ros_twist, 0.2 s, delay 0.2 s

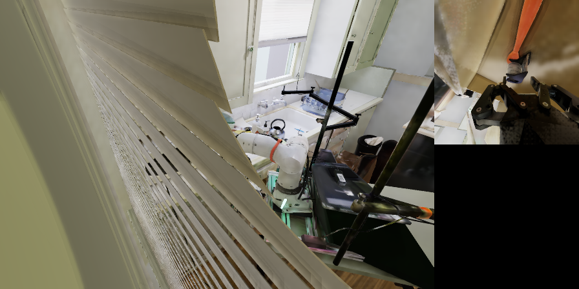R 123 -277 -295, -28 -54 -79, 96 -14 -25, 68. Camera 178 866 938, 20 -81 -56, -97 -24 0

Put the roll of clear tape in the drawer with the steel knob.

twist: {linear: {x: 0.076, y: 0.112, z: 0.138}, angular: {x: 0.31, y: -0.09, z: 0.03}}
gripper: {position: 0.080}
